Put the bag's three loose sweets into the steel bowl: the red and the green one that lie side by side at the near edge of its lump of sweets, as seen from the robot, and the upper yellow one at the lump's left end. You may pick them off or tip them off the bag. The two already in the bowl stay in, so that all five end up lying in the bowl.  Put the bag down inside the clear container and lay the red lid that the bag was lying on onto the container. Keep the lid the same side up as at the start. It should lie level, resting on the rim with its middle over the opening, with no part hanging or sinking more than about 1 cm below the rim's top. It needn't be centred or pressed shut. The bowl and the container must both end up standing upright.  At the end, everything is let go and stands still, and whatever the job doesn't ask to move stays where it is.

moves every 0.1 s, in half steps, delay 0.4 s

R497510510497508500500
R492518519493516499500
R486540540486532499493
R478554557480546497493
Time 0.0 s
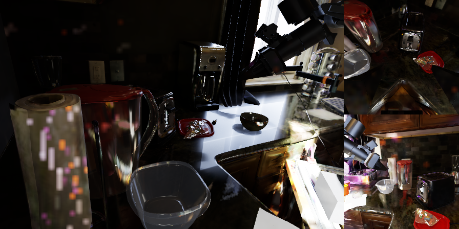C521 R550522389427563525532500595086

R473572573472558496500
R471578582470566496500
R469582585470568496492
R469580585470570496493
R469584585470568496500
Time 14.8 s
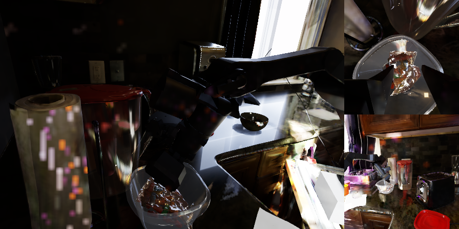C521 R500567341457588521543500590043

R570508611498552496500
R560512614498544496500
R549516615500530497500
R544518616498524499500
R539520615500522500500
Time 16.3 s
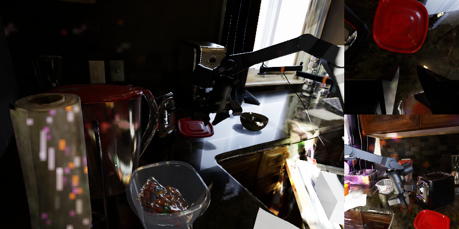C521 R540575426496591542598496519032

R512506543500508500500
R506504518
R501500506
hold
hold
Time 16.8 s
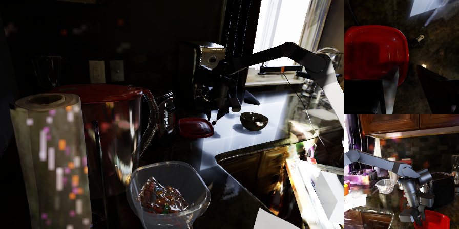C521 R547579445502591541600495507032

hold
hold
hold
R500504503
R502510504
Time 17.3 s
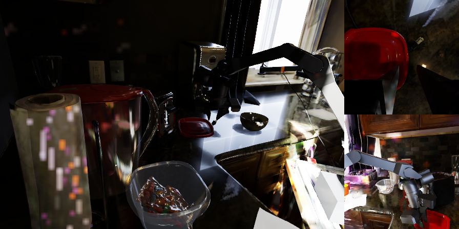C521 R547579446502591541600495506032

R501524508503498502500
R501534511
R503538512505498504500
R502536514506498502500
R500526510
R501516506
R502508501502500501468
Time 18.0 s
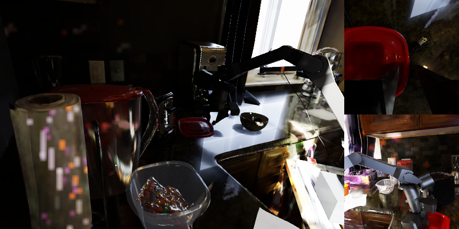C521 R548584448500590543600497507032

R500506500502500501468
R500502500500500500484
R500498500500500500493
R500498500500500500493
R500500500500500500493
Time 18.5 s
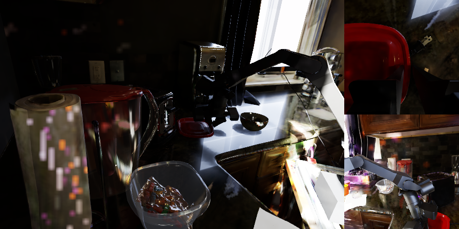C521 R548590450499589545600498508007

hold
R502494497
R505490494
R507476472500494500494
R510468455498490499494
R509456423497484500494
R510452403497480500494
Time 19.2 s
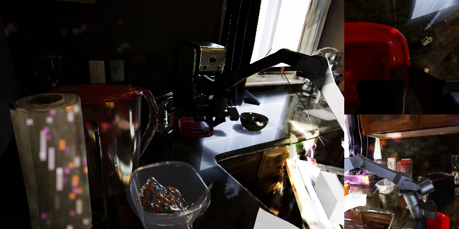C521 R548589450498589545600498508007

R504452386496476499494
R499454379496472499494
R491456376496470499494
R488456376496468499494
R484458375496468499494
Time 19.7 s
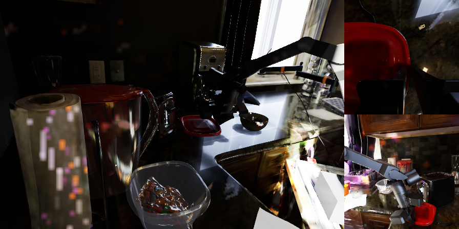C521 R550578430493590543598498522007

R479460374496466499494
R473468376496466499494
R466472379496466499494
R453482382496468499494
R447490387496470499494
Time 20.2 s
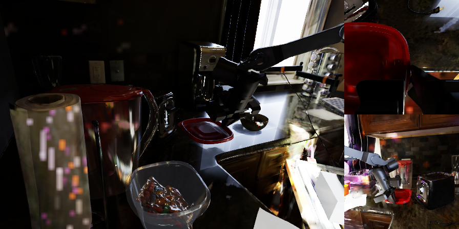C521 R547567399482592535588498548007

R438498398496474499494
R433498407496476499494
R431502420497484500494
R427502427497488500494
R435502441498492499494
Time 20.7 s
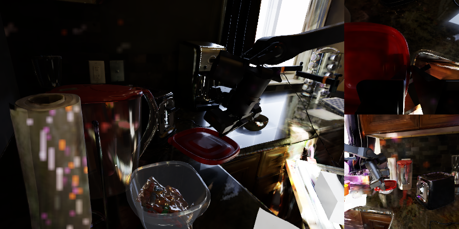C521 R536563372475593527573500569007

R443502450500492500494
R463502466
R475502477500498500494
R489500491
R497500498
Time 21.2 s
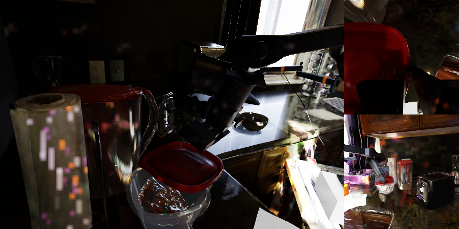C521 R518564353473594521563501578007

hold
hold
hold
hold
R496506499
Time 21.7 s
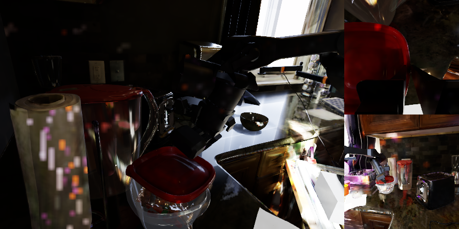C521 R515564350472594521562501578007

R492512497
R490522497
R488526496498500499494
R491522498
R494514498
R496504499
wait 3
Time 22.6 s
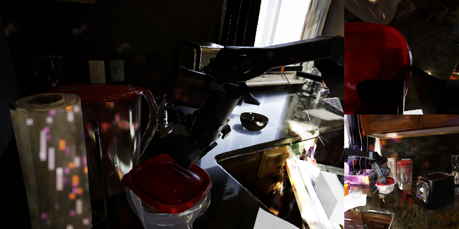C521 R513569349473594521562501578007

R500500500500500500514
R500498500500500500513
R503492500500500500512
R504486498
R522464497
R538440500
R558426505499500502532
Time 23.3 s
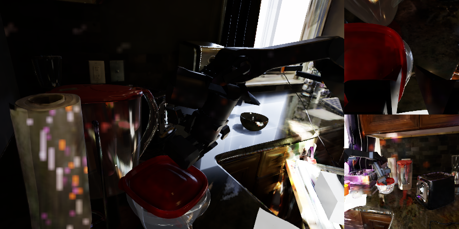C521 R513569349473594521562501578018

R567422509499500502532
R555440508500500500517
R539458505
R519482505
R506494502
